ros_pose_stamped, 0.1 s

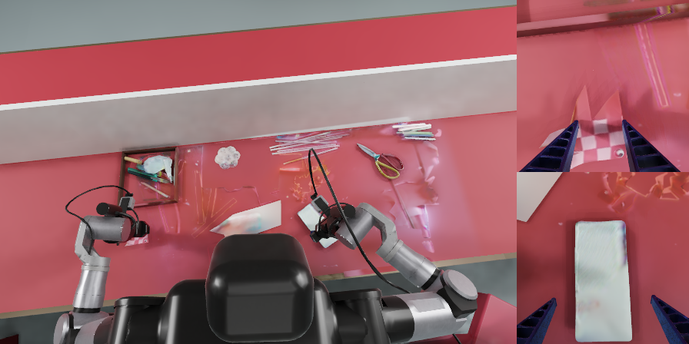R 299 -258 75, 28 20 -94, 57 -82 0, 98. L 306 405 51, 23 0 -97, -1 -100 0, 48. Camera 45 -28 1230, 37 -1 -93, -4 -100 -1
right_pose: {position: {x: 0.2995, y: -0.2575, z: 0.0747}, orientation: {x: -0.939, y: -0.296, z: -0.168, w: 0.052}}
right_gripper: {position: 0.0978}
left_pose: {position: {x: 0.3063, y: 0.4048, z: 0.0513}, orientation: {x: 0.994, y: -0.005, z: 0.113, w: 0.000}}
left_gripper: {position: 0.0481}

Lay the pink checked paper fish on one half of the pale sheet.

right_pose: {position: {x: 0.2994, y: -0.2575, z: 0.0744}, orientation: {x: -0.938, y: -0.297, z: -0.168, w: 0.053}}
right_gripper: {position: 0.0983}
left_pose: {position: {x: 0.3159, y: 0.3808, z: 0.0591}, orientation: {x: 0.990, y: -0.088, z: 0.113, w: 0.010}}
left_gripper: {position: 0.0370}
